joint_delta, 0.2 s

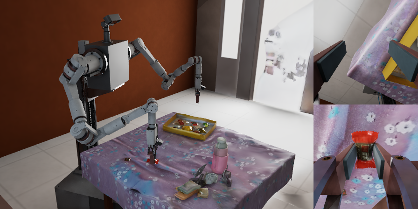R joints 141 -52 -120 -89 55 117 19, 466 -413 84, 2 0 -100, 10 -99 0, 26. L joints -121 -68 116 -107 -38 124 -50, 509 416 142, 0 1 -100, 23 -97 -1, 67. Camera 949 -1676 884, -32 88 -34, 94 34 0

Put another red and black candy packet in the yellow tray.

R539448479479508523482496 L500500500500500500500501
